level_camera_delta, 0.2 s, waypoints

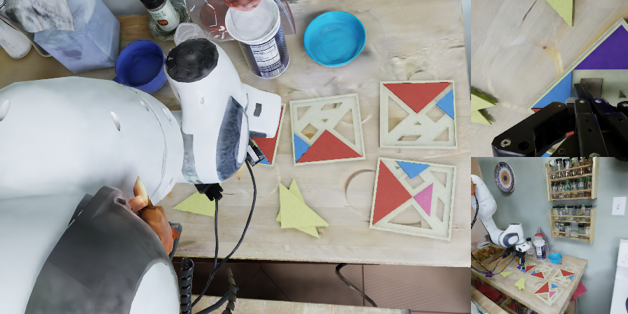R -173 840 287, 0 100 0, -53 0 85, 0. Camera 856, -22 93 30, 97 23 0

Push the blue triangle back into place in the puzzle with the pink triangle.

R499492501500500500500
